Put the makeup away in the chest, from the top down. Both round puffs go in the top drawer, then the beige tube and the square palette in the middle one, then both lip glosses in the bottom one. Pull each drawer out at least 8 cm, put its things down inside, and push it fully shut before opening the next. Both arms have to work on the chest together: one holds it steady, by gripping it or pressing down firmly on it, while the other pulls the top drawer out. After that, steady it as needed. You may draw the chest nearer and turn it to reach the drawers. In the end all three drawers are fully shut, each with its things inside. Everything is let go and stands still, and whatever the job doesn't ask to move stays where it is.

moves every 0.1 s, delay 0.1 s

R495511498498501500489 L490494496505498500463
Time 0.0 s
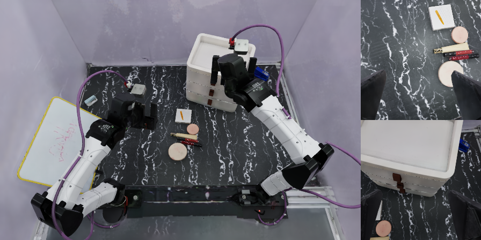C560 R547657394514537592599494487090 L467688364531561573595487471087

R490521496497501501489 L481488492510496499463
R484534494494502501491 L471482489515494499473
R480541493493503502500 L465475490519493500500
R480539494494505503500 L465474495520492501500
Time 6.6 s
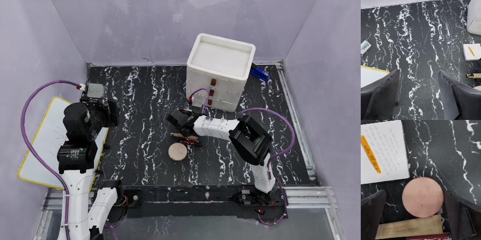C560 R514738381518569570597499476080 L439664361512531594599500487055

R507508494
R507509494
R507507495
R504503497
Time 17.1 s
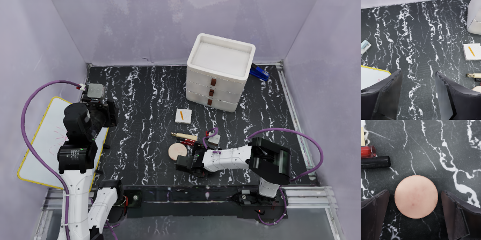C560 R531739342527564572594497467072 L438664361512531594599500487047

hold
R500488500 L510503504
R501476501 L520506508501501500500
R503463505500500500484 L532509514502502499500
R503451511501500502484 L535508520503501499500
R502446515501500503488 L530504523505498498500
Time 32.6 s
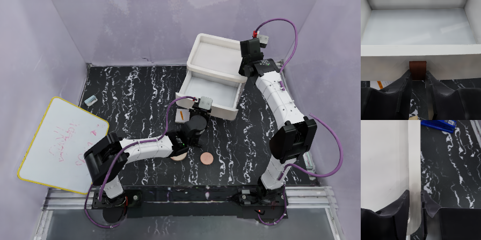C560 R573678418528557577594499467027 L525693377533515593594504466030

R501500500499500500524 L500498501500499499519
R505511492494500498500 L502502501497500496500
R508518488490501498500 L503505501496500495500
R508519487490501498500 L504506500496500495500
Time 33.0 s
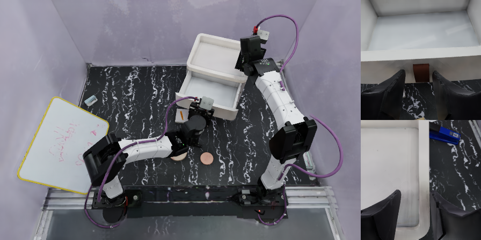C560 R571675420527553580594502467040 L525692378532513594594506467040

R507519488490501498500 L504506500496500495500
R504509488491500498500 L497504492496500496514
R503498489493500498500 L489503485497500498514
R500485489495500499500 L476499479497500500511
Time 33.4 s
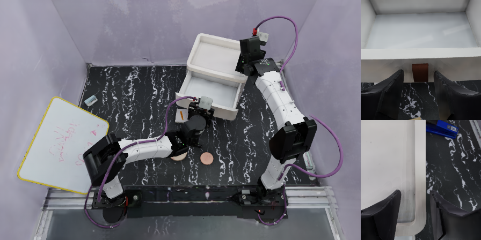C560 R572675417528557577594499467040 L524692376532514594594501467053

R496476490 L464496474497499501500
R496486492497500499500 L467499479498498502500
R492498489494500499500 L464501484497497503500
R487507485492500499500 L462506487496497505500
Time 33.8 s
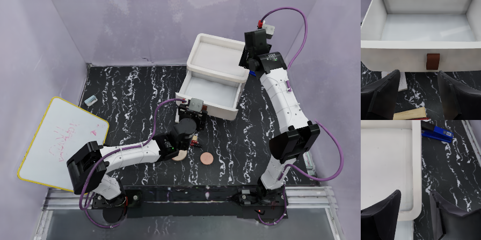C560 R572666414527556578594500467040 L515685370532512594595497468054

R482504482493500499500 L455510487495496506500
R485503487495501500500 L463510490496497506500
R482505482495501500540 L462508493496496505500
R479506476495502500540 L459510496495496506500
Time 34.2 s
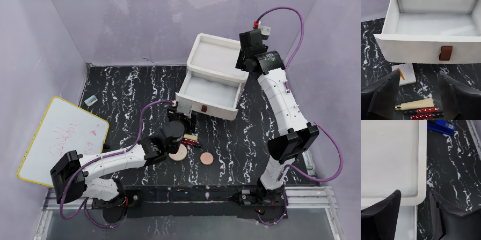C560 R567665409527559576595499468065 L505681367531513594595497469054

R473505469495501500540 L451512495494495508500
R479502474496501500514 L461512495495497507500
R481500470497502500509 L463511494494498506500
R482499467498504501500 L464514495493499507500
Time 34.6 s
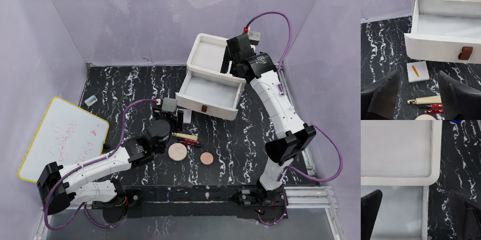C560 R558667402526562574595497470091 L492676365526513596596496474054

R477498462498504501500 L457516495492498508500
R480499468 L466516495493499507500
R483502468498503500500 L467515494493499507500
R484504468498504500500 L467516494492500508500
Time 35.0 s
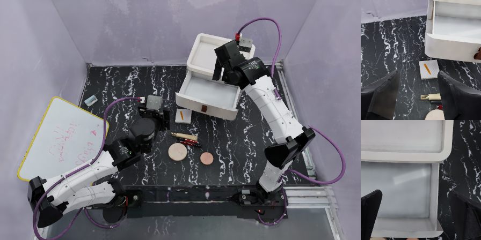C560 R550667394524563574596497471091 L482673364524514596597495477054

R479505463498504500500 L461515495492499508500
R483505469498503500500 L469512495493500507500
R484508469497504499500 L470508495493500506500
R486510469497505499500 L470506495493501507500
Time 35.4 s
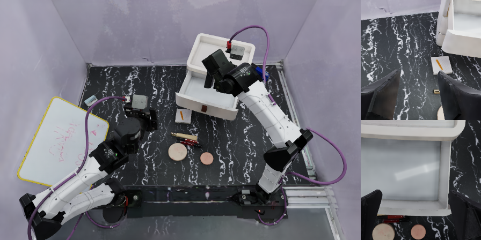C560 R542668385523565573596499471091 L470672363520517597598496481054

R481512465497504499500 L462500496493500506500
R483510471498503499500 L472501496494501506500
R485516474498504499500 L473496494495503505500
R486522476497505498500 L474497495494504505500
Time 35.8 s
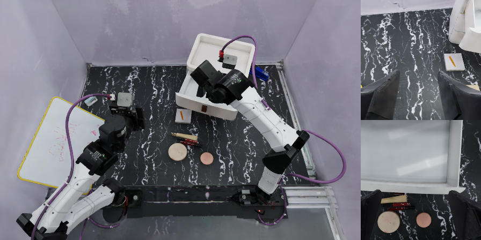C560 R534669376522566572596501471091 L457669361515520597599496485054

R481528473497504497500 L466496497492502506500
R485526477496503496500 L475499498493503505500
R486531480496503496500 L479498496492505505500
R486535482496504496500 L479498497492506504500
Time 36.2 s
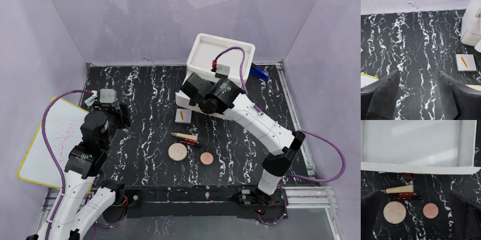C560 R528674368520567571595503470091 L445665361510524597600498490054

R482543480495504495500 L470494498491504504500
R483536483496503495500 L478496500492505504500
R483538485496504495500 L497504500493508503500
R484541485496504495500 L510511501493510502500
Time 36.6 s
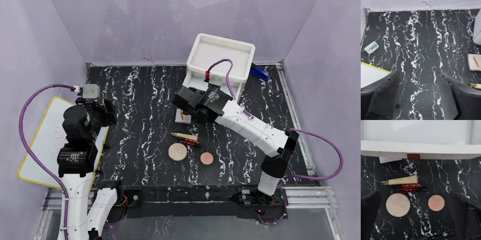C560 R521682363520570569595503469091 L436661360506527596600499494054

R481546481496504494500 L511512501495509502500
R485539484496503494500 L507509502496506502500
R483540485497503495500 L506507503497505502500
R484541485497504495500 L504507503497504502500
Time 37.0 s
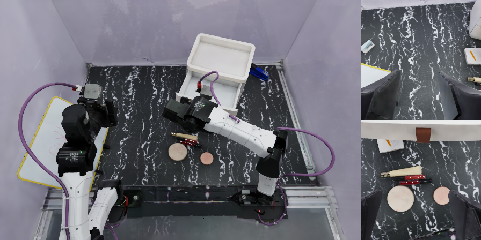C560 R516689358521571567595502468091 L437662360509529595600499491054

R481546482496504496500 L504506503497503501500
R484541485496503495500 L503504502498503501500
R485543484496503495500 L502502501
R484543482496503496500
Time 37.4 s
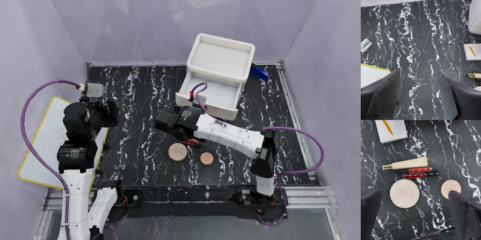C560 R510697355522572566594501467091 L438664361512532594599500487054

R481548478495503496500
R486543481495502495500 L499498500
R486545481494502495500 L499498500
R487545480494503496500 L499498500
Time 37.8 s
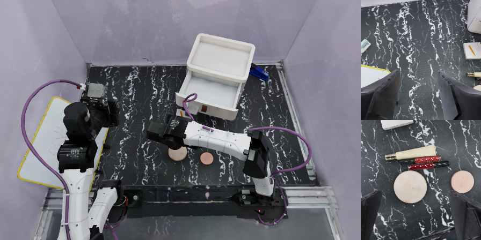C560 R503707350522573565594502466091 L439664361513532594599500487054

R484547478494503496500 L499498500
R487543479494502495500 L499498500
R490540481495502495500 L499498500
R493533484496502496500
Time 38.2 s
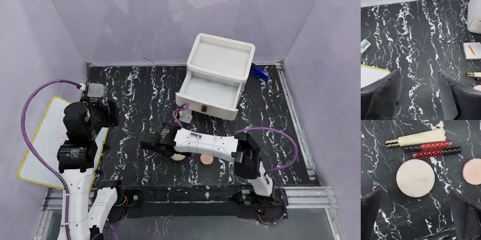C560 R497716346522575563594501465091 L439664361513532594599500487054

R494529485496502496500
R495529485496502496500
R497527487496502495500
R498523489496502495500
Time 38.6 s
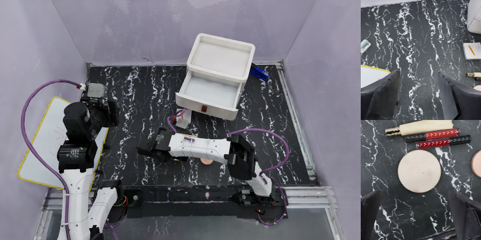C560 R494721343522575562593502464091 L439664361513532594599500487054

R499520490496501496500
R498518490497501496500
R498518489497501496500
R499519489497501495500
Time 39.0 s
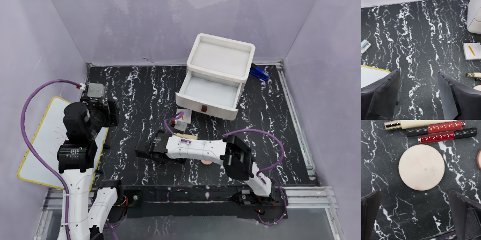C560 R493723342522576561593502463091 L439664361513532594599500487054

R500518490497501495500
R502514492497501495500
R503511494497501495500
R504510494497500495500
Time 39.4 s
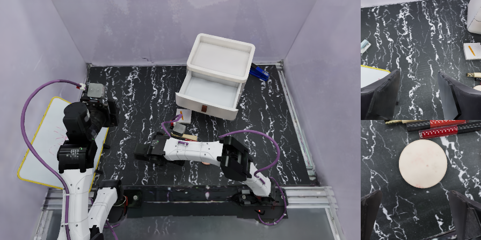C560 R491725341522576561593502463091 L439664361513532594599500487054

R505511494497500495500
R507512493497500494500
R507511494497500494500
R506508495498500495500
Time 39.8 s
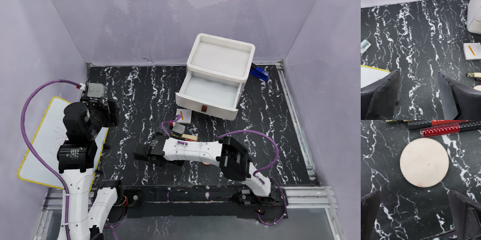C560 R492727340524577559593499463091 L439664361513532594599500487054

R505504497499500497500
R503499499
R502498500
R502498500
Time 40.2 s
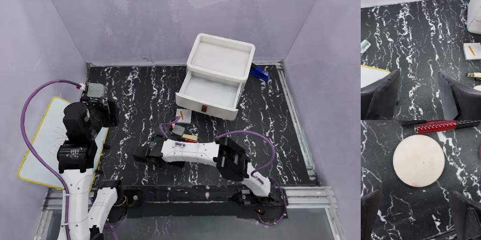C560 R492728339526577559593497463091 L439664361513532594599500487054

R501498500
R501498500
R501498500
R501498500
R501498500
R501498500
hold
R501498500
R500498500
R500497501
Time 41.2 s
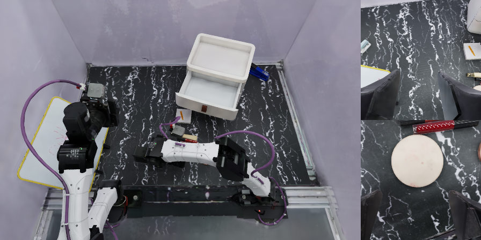C560 R493728339527577558593496463091 L439664361513532594599500487054

R499497501
R499497501
R499497501
R499497501
R499498501
hold
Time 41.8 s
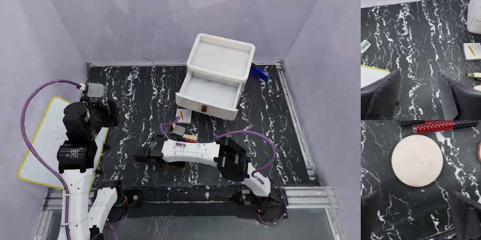C560 R493728339526577559593497463091 L439664361513532594599500487054

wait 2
R500511500
R500523499
R502531502
R501533505
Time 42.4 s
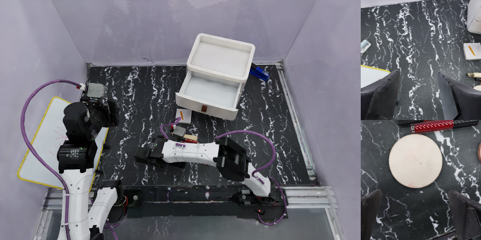C560 R495733339527577558593495463091 L439664361513532594599500487054

R500526513
R501520518
R501514519
R503509521
